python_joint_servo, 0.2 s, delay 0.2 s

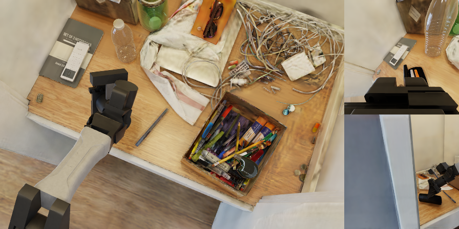R joints 3 133 98 -18 -45 -14, 519 142 68, 40 73 -56, 65 -65 -39, 0. Camera 360 -186 1007, 23 11 -97, 45 -89 0
arm.servo_j([0.057, 2.320, 1.716, -0.305, -0.782, -0.243])
arm.gripper.move(0.000)

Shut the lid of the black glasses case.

arm.servo_j([0.010, 2.394, 1.810, -0.300, -0.775, -0.238])
